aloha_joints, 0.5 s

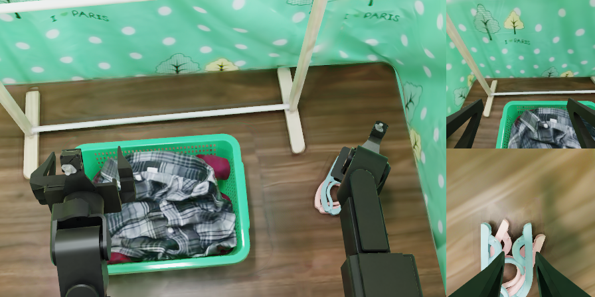R joints -19 -1 -7 -64 -1 -28 66, 456 -276 45, 22 -15 -96, -56 -83 0, 36. L joints 3 -6 1 120 5 0 -53, 444 226 350, 94 -1 -34, -2 -100 -5, 99. Camera 89 59 1156, 39 -5 -92, -14 -99 0
[0.049, -0.110, 0.018, 2.097, 0.081, -0.003, -0.921, 0.99, -0.326, -0.015, -0.122, -1.111, -0.026, -0.490, 1.146, 0.36]

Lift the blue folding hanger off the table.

[0.049, -0.110, 0.018, 2.097, 0.081, -0.003, -0.921, 0.99, -0.326, -0.009, -0.120, -1.080, -0.045, -0.483, 1.114, 0.36]
